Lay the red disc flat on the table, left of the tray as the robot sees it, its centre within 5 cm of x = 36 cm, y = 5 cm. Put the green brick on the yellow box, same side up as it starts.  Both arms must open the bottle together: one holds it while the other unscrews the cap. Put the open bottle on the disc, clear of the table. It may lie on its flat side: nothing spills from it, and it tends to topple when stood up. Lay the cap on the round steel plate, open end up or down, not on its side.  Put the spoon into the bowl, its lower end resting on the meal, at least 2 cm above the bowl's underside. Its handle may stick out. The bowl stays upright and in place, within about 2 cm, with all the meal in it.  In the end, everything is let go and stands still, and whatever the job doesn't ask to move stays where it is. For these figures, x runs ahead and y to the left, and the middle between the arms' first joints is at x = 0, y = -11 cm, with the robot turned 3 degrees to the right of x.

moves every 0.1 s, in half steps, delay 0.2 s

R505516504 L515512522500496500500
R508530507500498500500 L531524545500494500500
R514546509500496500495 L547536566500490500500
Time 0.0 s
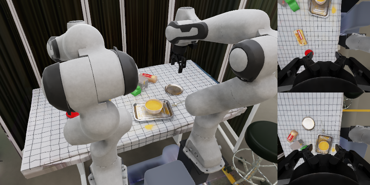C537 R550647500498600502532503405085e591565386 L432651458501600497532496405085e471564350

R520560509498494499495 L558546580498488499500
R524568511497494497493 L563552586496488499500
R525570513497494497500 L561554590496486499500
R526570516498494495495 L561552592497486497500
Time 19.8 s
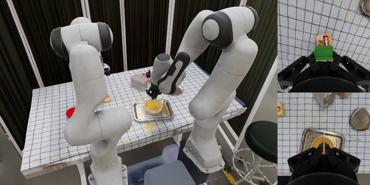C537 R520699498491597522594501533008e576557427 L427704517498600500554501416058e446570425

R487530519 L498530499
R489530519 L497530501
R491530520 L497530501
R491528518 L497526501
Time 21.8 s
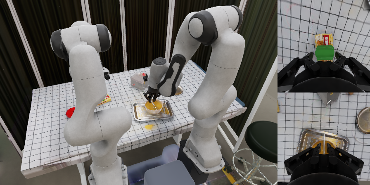C537 R518706500492598521593500536022e568559438 L427711517500600500552500415085e444573429

R502494494
R502496494
R502498494
R502498494
R501500496
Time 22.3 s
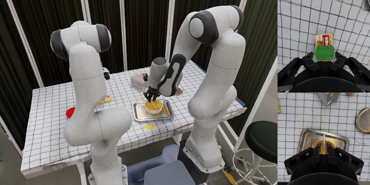C537 R518706500492597521593500536022e568559437 L427711517500600500552500415085e444573429

hold
hold
hold
hold
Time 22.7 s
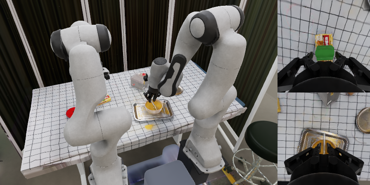C537 R518705499492597521593500536022e569558436 L427711517500600500552500415085e444573429

R502476501 L500482500
R502452501 L500464500
R501416503 L500432500
R501386503 L499402496
R502388518502492501500 L498384493
R504400537500488500500 L498380489
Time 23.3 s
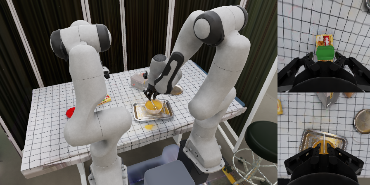C537 R517700500493598520593500536022e572558431 L427708518501600500552500415085e444573427

R502436565499482497510 L488398481499504502500
R498470589496478494510 L479420475499508502500
R493498604494476492514 L463450466500516500500
R489516615493476491505 L451474459500522500500
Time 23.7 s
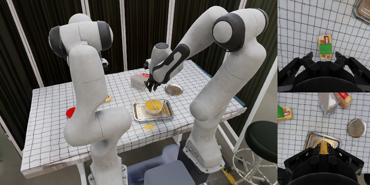C537 R518685504491598520591500542027e583557421 L426694518500600500551500414085e447568421

R487528621493474489510 L443492452498526499494
R485534624494474487505 L439502446497526501494
R487534625494474487510 L440504447499526502492
R487532625494474487506 L440504449499526502500
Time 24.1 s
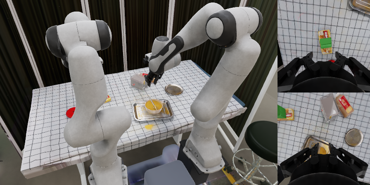C537 R518683516489598516584501554040e579557428 L418690515501600500540500408082e446566417

R488530628494474487511 L439502451501528503500
R490528628494476487506 L438502452501528503500
R492526629496476488510 L438502454503528503500
R496528630496476488505 L440502455503526503500
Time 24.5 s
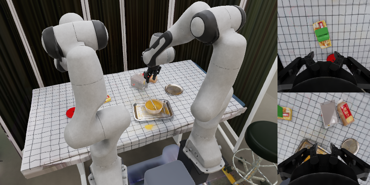C537 R516686530490599511576500565051e569559438 L409693509501600499526498404077e443566416

R500528632496476488510 L440504455503526503493
R502530630494476487506 L440504455501528503493
R500530630493474489511 L440506455502528501492
R496532630493474489506 L439508457502528501500
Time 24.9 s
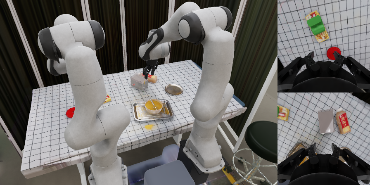C537 R514687543492599509568499574059e561563447 L400694504501600499513499401076e441566415

R496532630495474490510 L438510459501528503500
R496534630495476490505 L438512461501526503500
R498532601496484492505 L457510472501518503500
R500530596496486494506 L460512475501516503495
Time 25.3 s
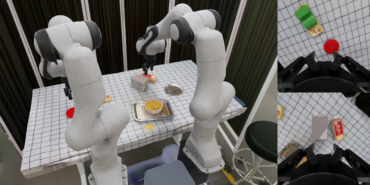C537 R514688559495600505555498583072e554570458 L389695497501600499496499400068e438566413

R501528587496486494506 L463512478501516503495
R504524584496486494505 L462510480501518503495
R504522572495490496500 L472508484501512503500
R506524566497492497505 L473506486501510503500
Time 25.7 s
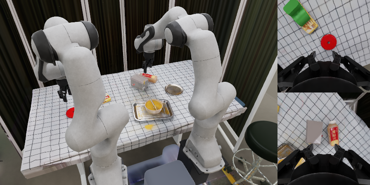C537 R512690569497600503548499588080e551576466 L383697494501600499486499401063e436567413

R508524560497492497505 L476506489501508503500
R509522558498492495500 L478504490501508503500
R508522554498494495500 L477504492501506503500
R509522552498496495500 L479504493501506503500
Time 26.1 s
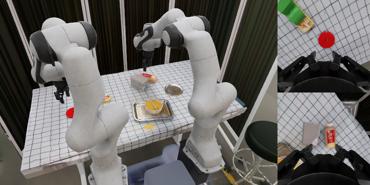C537 R512690575498600502543499590085e549580470 L380698492501600499481499402063e434567413

R512522551498496495500 L479504493501506503500
R512522549499496496500 L479504493501506503500
R514522550499496496500 L479504494
R516520544 L482502496
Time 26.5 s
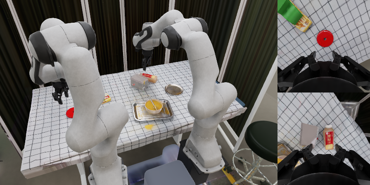C537 R511691578499600501540500592085e548583473 L378698490501600499477500403063e434567412

R516520538 L487502500
R516520531 L489502500
R517518529 L491500501
R516518527 L491500501
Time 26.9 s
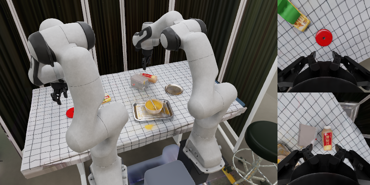C537 R511691581499600501538500592085e548585475 L377698489501600499476500403063e433567412

R517516525 L493500502
R512512521 L495500502
R508504513
R502498505
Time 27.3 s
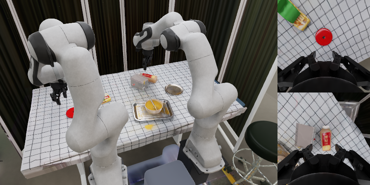C537 R512693583499600500539501592085e548587477 L376698489501600500476500403063e433567412

R499494497
R499494496
R500494494
R502496494
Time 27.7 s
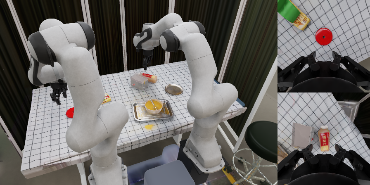C537 R512694585500600500538500593085e548589478 L376698490500600500476500403063e433567412

R502496494
R502496494
R502496494
R502496494
R502498494
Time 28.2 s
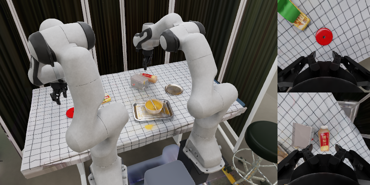C537 R512694585500600500538500593085e548589478 L376698490500600500476500403063e433567413

R502498494
R502500494
R502502494
R502502494
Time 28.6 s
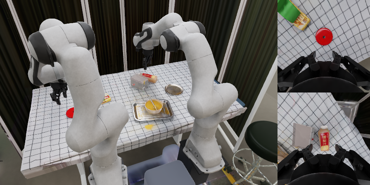C537 R512693585500600500539500592085e548588478 L376698490500600500476500403063e433567413

R501502496
hold
hold
hold
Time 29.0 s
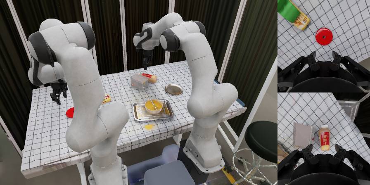C537 R513693584501600500539500592085e548588478 L376698490500600500476500403063e433568413

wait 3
R504522508487498506500 L503516499
R507544511475496510500 L505532498
R508570513472496513500 L507554498
R499588525475496517500 L506570500
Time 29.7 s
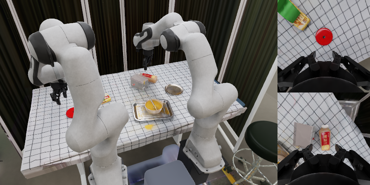C537 R513694583501600498539501592085e549589478 L376699490500600500476500403063e433568413

R489576530484496515500 L506558500
R482572526489496513500 L505558498
R476560519492496512500 L503550497
R473550516493496513500 L501542498
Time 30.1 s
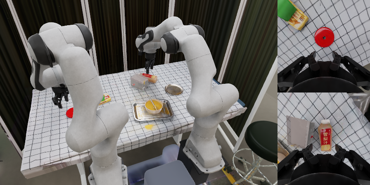C537 R517704583500599489538511592085e550595484 L376707490501600500476500403063e430571416

R473536516495498513500 L499528497
R477532517497498514500 L499526497
R480530520497498514500 L498522499
R482530521497498514500 L498522499
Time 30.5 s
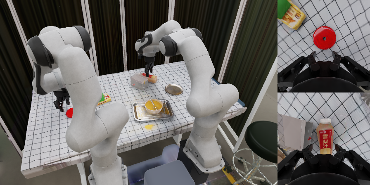C537 R516710583500599486538512592085e549599486 L377714490502600500476500403063e427573419

R482530519497498514500 L498522499
R480532520497498514500 L496520499
R480532520497498514500 L496520499
R480532520497498514500 L496518501
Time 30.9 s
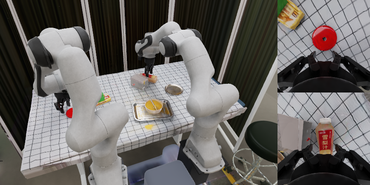C537 R516713583500599486537513592085e549601487 L377717490501600500476500403063e426575420

R480528520499498515500 L496516501
R480522520499498515500 L495510502
R481516519500500513500 L495506502
R481512519498500512500 L495502502
